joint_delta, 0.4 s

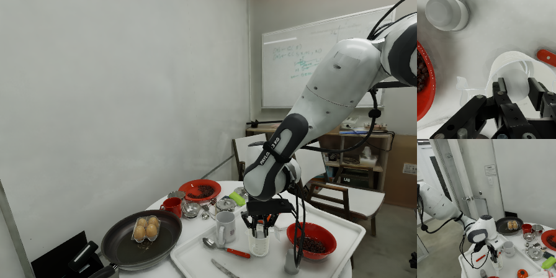R joints 10 58 -16 -97 28 150 34, 627 -66 82, -3 0 -100, 84 53 -2, 32. Camera 422 545 606, 53 -81 -24, -84 -54 -6

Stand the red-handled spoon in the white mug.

R506481499477510519492514
